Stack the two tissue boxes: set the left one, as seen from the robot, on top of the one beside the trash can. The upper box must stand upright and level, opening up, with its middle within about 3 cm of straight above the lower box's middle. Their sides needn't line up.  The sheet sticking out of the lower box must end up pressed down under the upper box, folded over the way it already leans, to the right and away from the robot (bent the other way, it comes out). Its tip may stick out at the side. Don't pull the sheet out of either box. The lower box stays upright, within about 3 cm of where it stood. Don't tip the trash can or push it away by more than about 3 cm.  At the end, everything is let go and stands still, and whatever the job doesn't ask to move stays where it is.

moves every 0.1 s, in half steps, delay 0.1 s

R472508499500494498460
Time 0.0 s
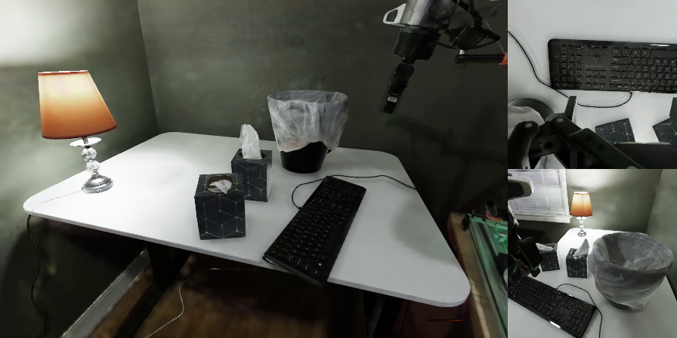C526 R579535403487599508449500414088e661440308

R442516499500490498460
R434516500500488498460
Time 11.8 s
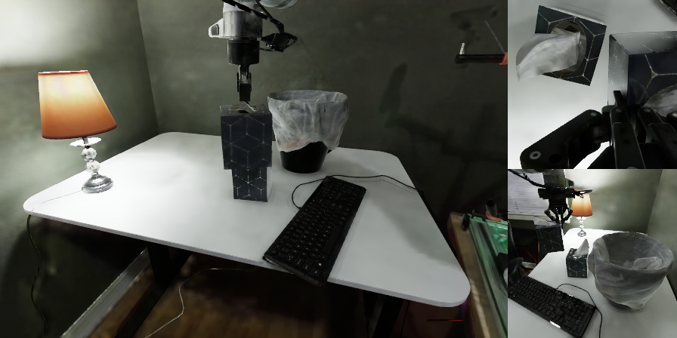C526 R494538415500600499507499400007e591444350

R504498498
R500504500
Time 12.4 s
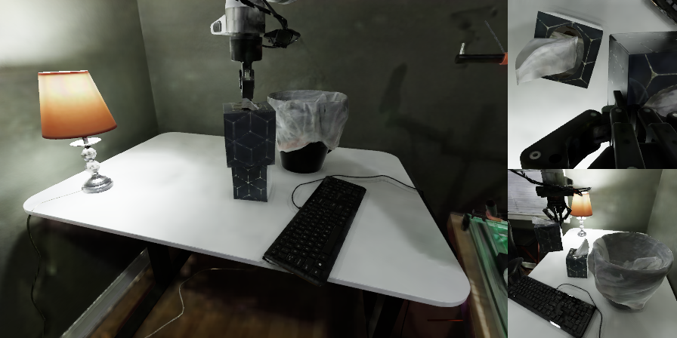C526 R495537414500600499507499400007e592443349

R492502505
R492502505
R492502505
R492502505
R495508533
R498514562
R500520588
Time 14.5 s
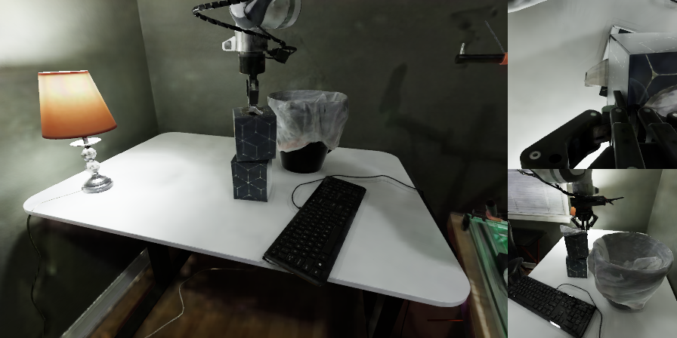C526 R498546446501600504508503400007e583455363

R498510500492502503492
R498514498492502503492
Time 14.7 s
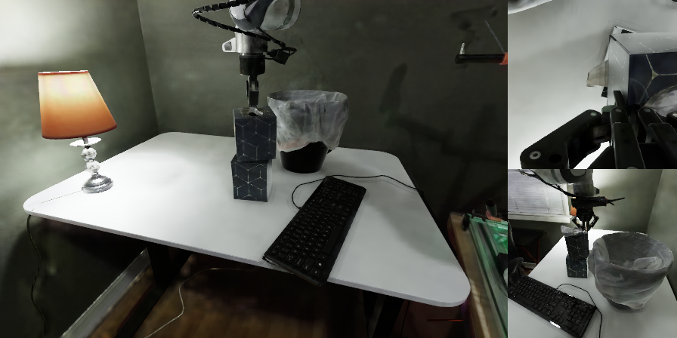C526 R499547446501600504508503400007e583455363

R496512498492502505492
R496508498492502505492
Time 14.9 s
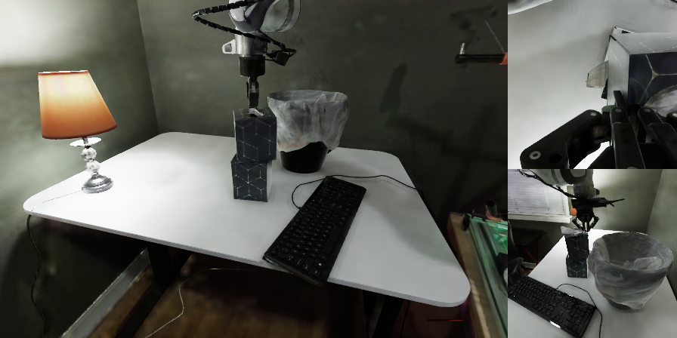C526 R499548446502600503508503400007e583455363

R496506498492502505492
R496506496492502505492
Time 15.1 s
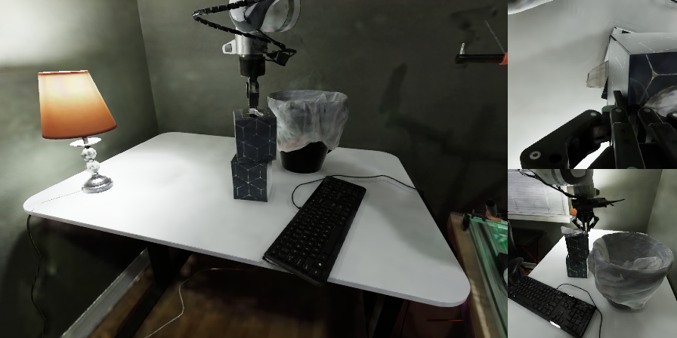C526 R499548446502600503508503400007e583455363

R496506496492502505492
R496506496492502505492
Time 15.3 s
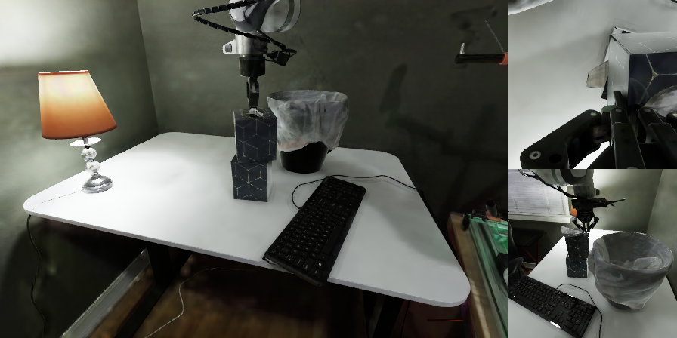C526 R499548446501600503508503400007e583455363

R496504498494500503492
R496504498
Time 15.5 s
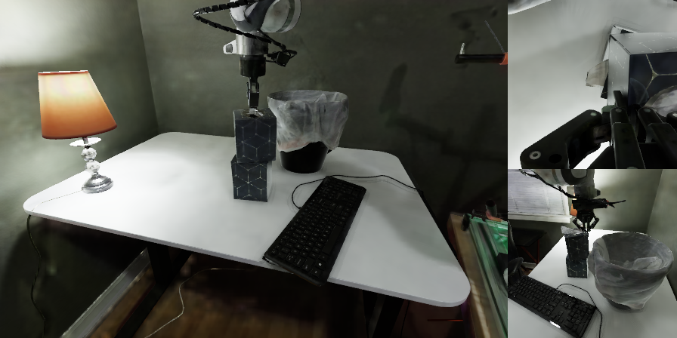C526 R499548446500600502507501400007e583456364

R496502496
R495502494
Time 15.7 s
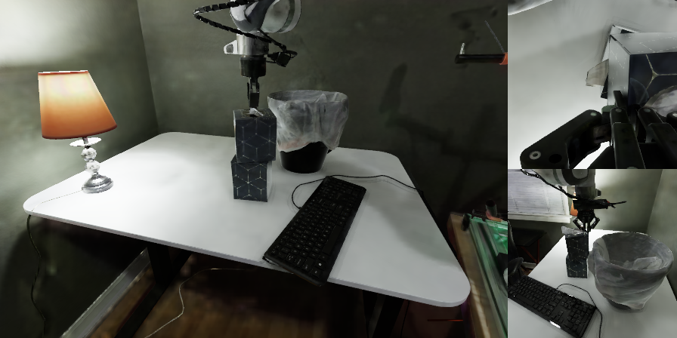C526 R499549447500600501508501400007e583456364

R495502494
R498500496
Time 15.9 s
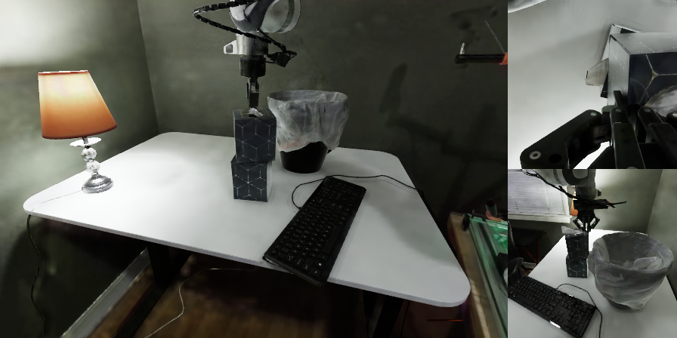C526 R498549446500600500508500400007e583456364

hold
hold
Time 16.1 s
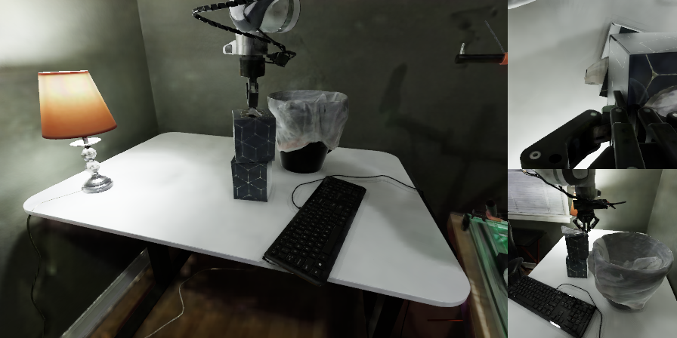C526 R498549446500600500508500400007e582456364

hold
hold
R502500498500502500518
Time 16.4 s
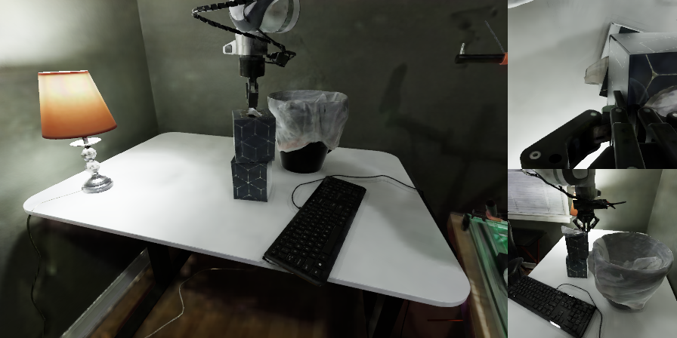C526 R498549446500600500508500400007e582456365

R502500498500502500518
R502496498500502500517
